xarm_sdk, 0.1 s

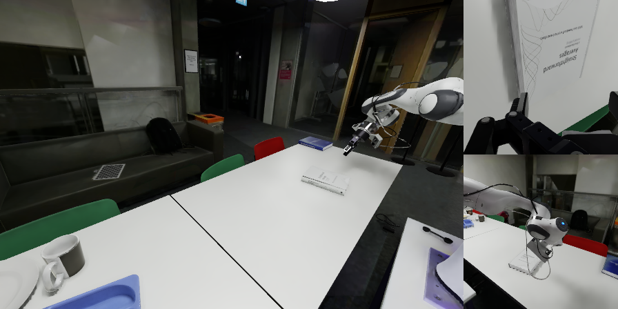R 517 -465 172, 27 58 -77, -15 81 56, 84. Camera 225 757 589, 66 -64 -39, -68 -73 4
arm.set_servo_cartesian([517.2, -465.4, 171.9, 143.9, 18.1, 177.8])
arm.set_gripper_position(848)

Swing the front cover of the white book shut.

arm.set_servo_cartesian([516.8, -464.1, 175.1, 143.9, 18.1, 177.9])
arm.set_gripper_position(850)
